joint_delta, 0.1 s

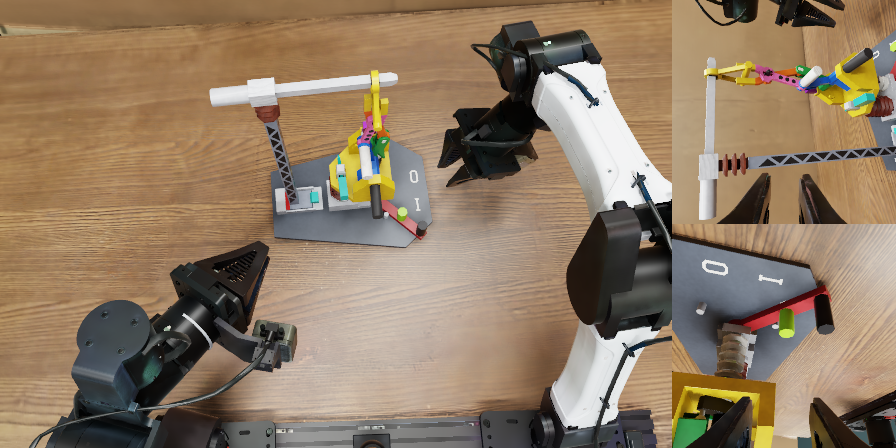R joints 7 118 104 -82 -30 79, 365 -122 146, -13 48 -87, -96 -28 -1, 30. L joints -15 29 44 -35 21 88, 203 129 312, 75 -59 -30, -32 8 -94, 16. Camera 34 27 900, 33 2 -94, -4 -100 -4

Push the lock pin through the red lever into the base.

done
